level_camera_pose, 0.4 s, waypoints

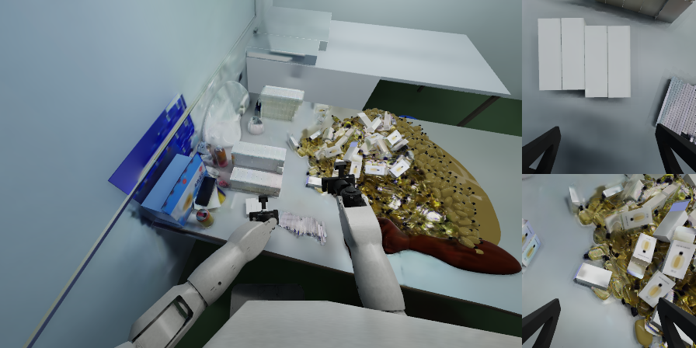R 346 733 432, 9 62 78, 99 -17 2, 89. L 21 895 302, -3 92 40, 100 -1 8, 89. Base. Camera 999, 1 85 53, 100 -1 0
R586683358509562578599483502089 L505724325497592540600499508089 B500500500

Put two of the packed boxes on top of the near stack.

L504727326497592540600499508083
